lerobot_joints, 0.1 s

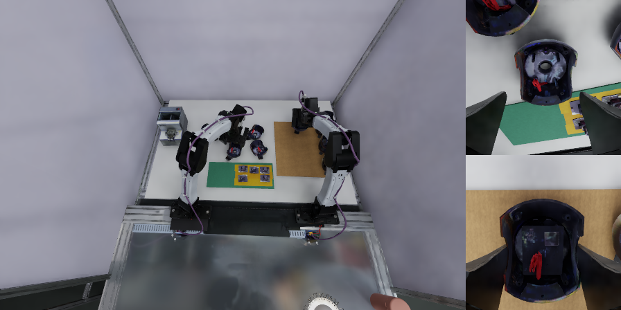R joints 5 117 86 -20 4 4, 504 -274 76, 63 -2 -77, -2 -100 1, 76. L joints -29 115 92 -52 -2 -15, 359 105 82, 25 -9 -96, -24 -97 2, 86. Camera -182 57 966, 47 5 -88, 4 -100 -3
{"right_j1.pos": 4.6, "right_j2.pos": 116.5, "right_j3.pos": 85.5, "right_j4.pos": -20.0, "right_j5.pos": 4.2, "right_j6.pos": 4.5, "right_grip.pos": 86, "left_j1.pos": -29.3, "left_j2.pos": 115.0, "left_j3.pos": 92.4, "left_j4.pos": -51.8, "left_j5.pos": -1.9, "left_j6.pos": -15.1, "left_grip.pos": 98}

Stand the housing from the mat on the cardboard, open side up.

{"right_j1.pos": 4.0, "right_j2.pos": 119.2, "right_j3.pos": 82.0, "right_j4.pos": -13.1, "right_j5.pos": 3.4, "right_j6.pos": 3.4, "right_grip.pos": 73, "left_j1.pos": -29.4, "left_j2.pos": 115.1, "left_j3.pos": 92.5, "left_j4.pos": -51.3, "left_j5.pos": -2.0, "left_j6.pos": -14.8, "left_grip.pos": 99}
